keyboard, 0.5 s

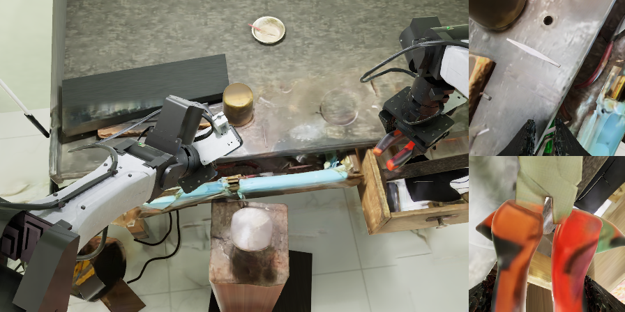R 298 795 385, 1 99 -12, 61 -10 -78, 58. L -71 812 365, 25 86 44, 53 26 -81, 17. Camera 836, -1 91 41, 100 1 0

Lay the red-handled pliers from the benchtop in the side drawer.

R> d15 f4 s14 k1 e10 l1 x41 L> d14 r11 w17 k2 q20 l4 z7
